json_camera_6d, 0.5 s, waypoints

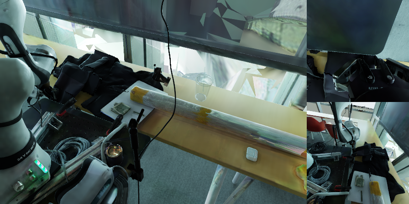R -514 -15 1126, 12 60 79, -94 -20 29, 33. Camera 745, 0 -74 -67
{"arm": {"position": [-0.514, -0.015, 1.126], "rotation": [-0.328, 0.779, -0.535, -0.937, -0.195, 0.289], "gripper": 0.033}}

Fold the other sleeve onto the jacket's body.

{"arm": {"position": [-0.516, -0.016, 1.125], "rotation": [-0.327, 0.779, -0.535, -0.937, -0.195, 0.289], "gripper": 0.000}}
